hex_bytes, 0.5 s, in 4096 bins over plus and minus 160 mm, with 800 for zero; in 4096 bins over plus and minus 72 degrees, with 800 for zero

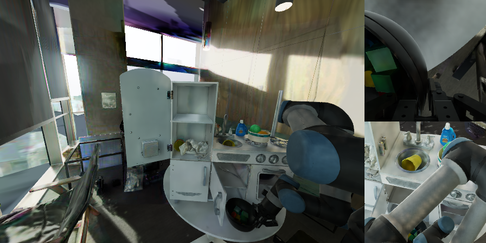R 418 663 513, -41 91 0, 73 32 -60, 8. Camera 765, 1 22 97, 100 -3 0

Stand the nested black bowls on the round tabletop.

85D884978800800804FEF
